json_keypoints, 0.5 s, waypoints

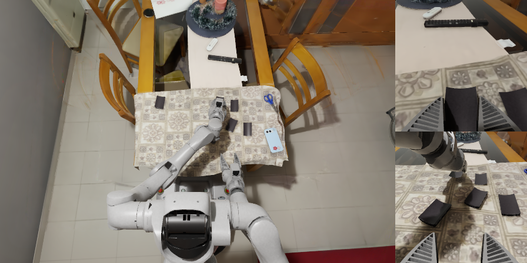R 290 -191 104, 82 6 -57, 7 -100 -1, 64. L 644 -157 40, 77 -15 -63, -18 -98 0, 46. Camera 23 -36 1333, 31 1 -95, 0 -100 -1
{"right": {"points": [192.3, -198.5, 172.7, 287.4, -149.1, 104.2, 293.3, -233.2, 103.6]}, "left": {"points": [552.3, -139.5, 115.0, 638.1, -189.4, 39.9, 650.2, -124.6, 39.7]}}

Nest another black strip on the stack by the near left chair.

{"right": {"points": [192.4, -198.4, 172.5, 287.5, -148.4, 104.1, 293.4, -233.9, 103.5]}, "left": {"points": [556.2, 16.9, 134.7, 643.7, -24.0, 58.1, 652.1, 31.7, 58.7]}}
